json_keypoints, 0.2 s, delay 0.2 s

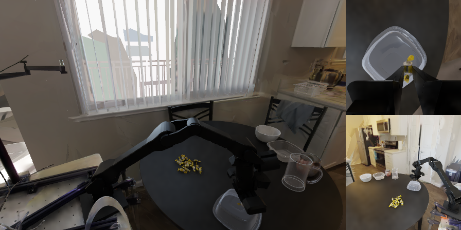R 437 -283 100, 14 -10 -99, -51 -86 1, 12. Camera -38 -506 644, 52 76 -39, 83 -56 1
{"arm": {"points": [419.7, -271.9, 217.9, 445.0, -269.5, 99.5, 428.6, -297.4, 99.8]}}

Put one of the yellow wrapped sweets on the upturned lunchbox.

{"arm": {"points": [421.5, -269.8, 194.2, 442.9, -273.6, 75.8, 433.0, -290.9, 76.2]}}
